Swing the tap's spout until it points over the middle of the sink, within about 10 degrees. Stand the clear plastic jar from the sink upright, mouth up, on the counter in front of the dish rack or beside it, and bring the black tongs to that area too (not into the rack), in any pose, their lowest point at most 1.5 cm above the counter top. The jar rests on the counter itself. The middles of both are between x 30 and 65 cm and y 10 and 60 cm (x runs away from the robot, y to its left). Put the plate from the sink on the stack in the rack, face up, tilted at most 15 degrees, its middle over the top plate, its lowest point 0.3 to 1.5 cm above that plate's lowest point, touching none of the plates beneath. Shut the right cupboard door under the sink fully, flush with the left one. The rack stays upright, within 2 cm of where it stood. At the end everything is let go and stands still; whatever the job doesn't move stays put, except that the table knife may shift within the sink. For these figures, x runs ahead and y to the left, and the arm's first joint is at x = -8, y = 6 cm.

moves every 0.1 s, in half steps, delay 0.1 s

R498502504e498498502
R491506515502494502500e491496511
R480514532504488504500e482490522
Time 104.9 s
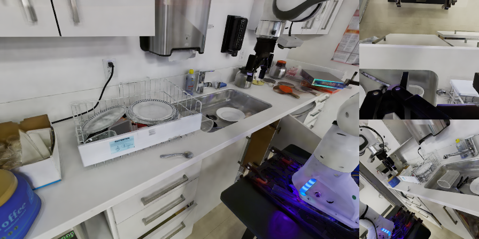C532 R584555429501600495421497439084e655468337

R468526553508480505500e469484539
R456538576511472507500e454478556
R447550595513466507500e440476573
R441562611515460507500e427476590
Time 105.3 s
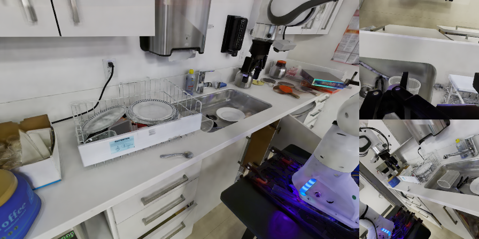C532 R580558435498600499427498432084e652467341

R436572626519454507500e418478605
R433582636520450504500e409484618
R429592640522446504500e404492630
R429604644524442502500e401504638
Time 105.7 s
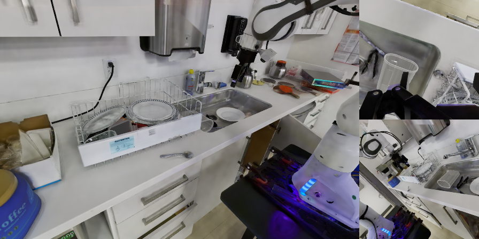C532 R571569451493599508444503417084e642464354

R431614644528440502500e399516647
R433624642530438502500e400530651
R439632635532436499500e404544652
R446636629534436497500e410558652
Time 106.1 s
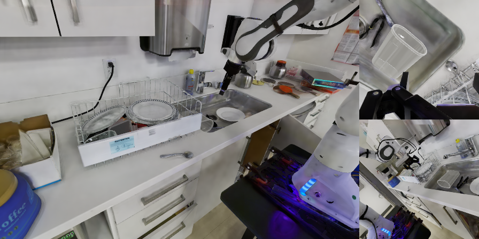C532 R562586469487597519471515405084e629466373

R453640618534438497500e416570649
R458640606536440497500e423582645
R465638593536442495500e431590636
R470634581536446495500e440598627
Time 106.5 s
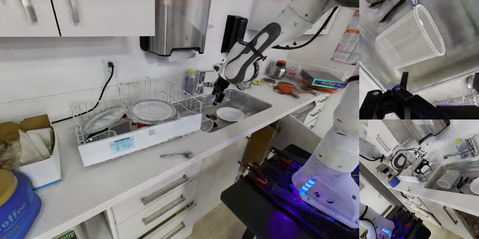C532 R557607484481593530501531405084e617474393

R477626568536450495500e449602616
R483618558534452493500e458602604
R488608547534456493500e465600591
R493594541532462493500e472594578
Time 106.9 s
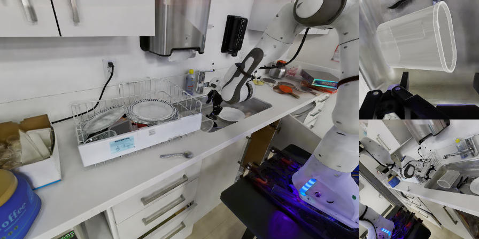C532 R555626491475589539525545414084e609487408

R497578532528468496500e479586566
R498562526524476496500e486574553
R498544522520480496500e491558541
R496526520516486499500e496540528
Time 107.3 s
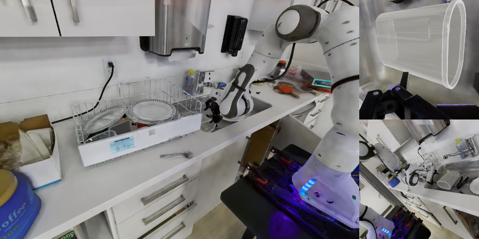C532 R556639493472585545540553425084e606499417

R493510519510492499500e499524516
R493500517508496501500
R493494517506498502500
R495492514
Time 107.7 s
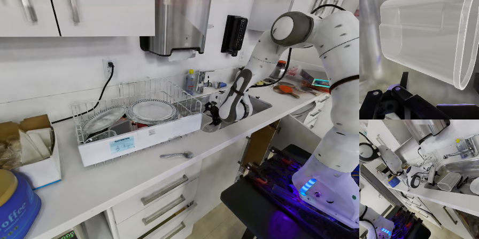C532 R555642493471583547544555429084e605503420

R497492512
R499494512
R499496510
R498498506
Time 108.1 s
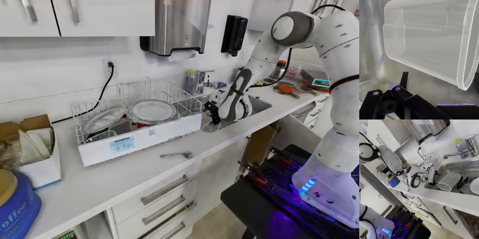C532 R555641495470582548544557430084e605503420

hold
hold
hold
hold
